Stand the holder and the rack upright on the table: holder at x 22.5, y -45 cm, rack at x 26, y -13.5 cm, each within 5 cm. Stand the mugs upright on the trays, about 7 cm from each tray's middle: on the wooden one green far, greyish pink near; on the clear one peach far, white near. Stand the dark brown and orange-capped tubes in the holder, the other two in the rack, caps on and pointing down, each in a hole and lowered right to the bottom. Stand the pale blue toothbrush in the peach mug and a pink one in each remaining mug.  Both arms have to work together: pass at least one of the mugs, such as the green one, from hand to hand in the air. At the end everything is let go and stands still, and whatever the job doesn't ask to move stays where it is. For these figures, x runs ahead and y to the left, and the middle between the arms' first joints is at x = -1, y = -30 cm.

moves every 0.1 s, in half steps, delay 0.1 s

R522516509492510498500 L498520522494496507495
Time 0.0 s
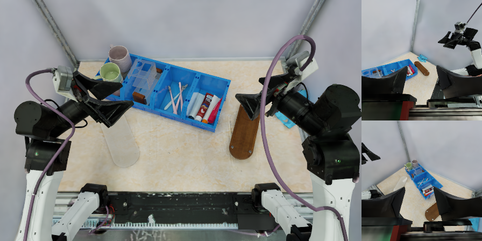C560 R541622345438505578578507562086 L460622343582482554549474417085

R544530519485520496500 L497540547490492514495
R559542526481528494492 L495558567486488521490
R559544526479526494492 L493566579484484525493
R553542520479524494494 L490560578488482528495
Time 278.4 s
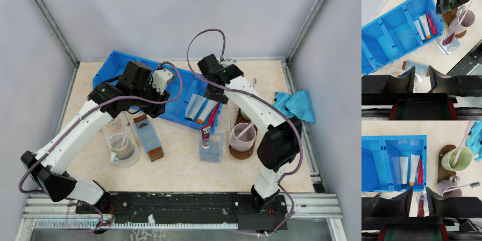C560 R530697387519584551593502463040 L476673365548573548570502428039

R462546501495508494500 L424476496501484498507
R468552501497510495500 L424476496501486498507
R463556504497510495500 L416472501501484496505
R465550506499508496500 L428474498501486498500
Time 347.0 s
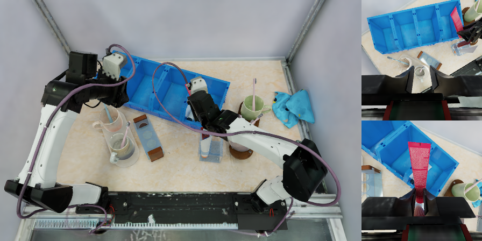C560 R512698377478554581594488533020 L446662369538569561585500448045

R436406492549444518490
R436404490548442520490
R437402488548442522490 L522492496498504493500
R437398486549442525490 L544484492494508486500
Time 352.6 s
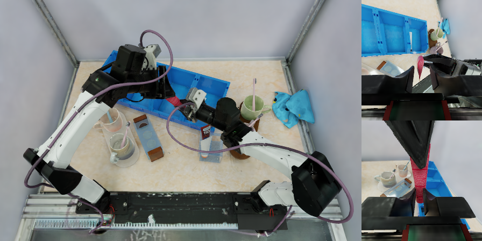C560 R491676368413502550548474584020 L486659369558563552582457462045

L493514508499494504500
L494514507501494504460
L494514507499494504460
L494510505499496504466
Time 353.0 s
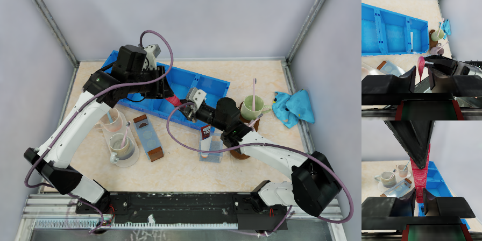C560 R491676368414502550548475584020 L485660370556564553583457464026

R498494499 L498504499500500500482
R498494499 L498502499500500500482
R498494499 L498502499500500500483
R498492499
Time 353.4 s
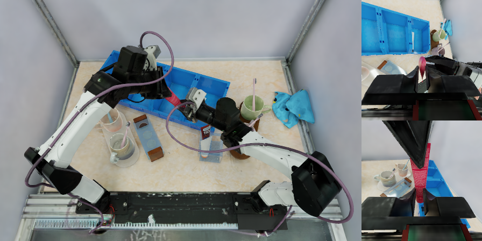C560 R492676368414503551548475584020 L485661370555564554583457465018

R498492499
R500492500
R498492499
R498492499
R498492499
R499492502
R499492502
R498492499
R498492499
R498492499
R500492500
R498492499
R498494499
R498494499
R500494500
R500496500
R500496500
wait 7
R500498500502500501526
R500498500502500501526
R500498500500500500523
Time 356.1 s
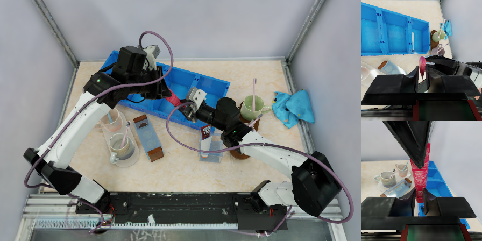C560 R491674368413500550548474584032 L485661370555564554584458465018

R504526501492502493500
R506546502487504488500 L503496503
R506548502485504487500 L503494503
R506548502485504487500 L503496503
R506546502487504488500 L503496503
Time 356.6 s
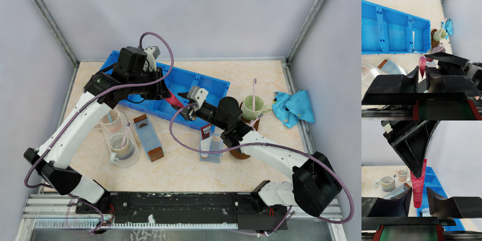C560 R490670368413494548548472583044 L484662370554565553584458466018

R506540502488504490500 L503494503
R529528486490502493500 L503494503
R552514471493500494500 L501494504
R567510463493506494500 L501494504
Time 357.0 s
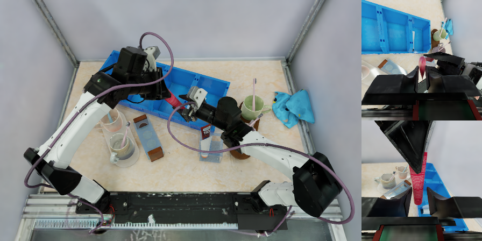C560 R492673367414500550549474583044 L484662370554565553584458466018

R570506466492510493500 L501494502
R548528485482520489500 L492496506
R531558507472528483500 L482496511502500501490
R522576525464536481500 L468520495503508511490
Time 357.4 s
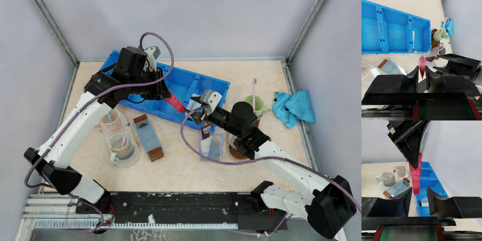C560 R502669363417500556554474580044 L484662370554565553584458466018

R517574528464540481500 L456542479504514522490
R513550527472536488500 L460550467503518524490
R512532529476536491500 L453554453504522528490
R514524529478536491500 L448546449510524530490
